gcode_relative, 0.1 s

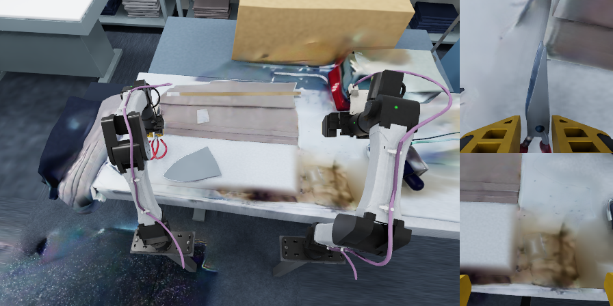R 282 -298 316, 47 -1 -88, 1 -100 2, 93. L 408 345 60, 3 1 -100, 17 -99 -1, 19. Camera -164 12 926, 50 3 -87, 5 -100 0

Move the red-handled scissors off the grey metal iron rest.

T2 G91 G1 X2.0 Y6.3 Z-2.5 A0.0 B0.1 C1.4 S12.8
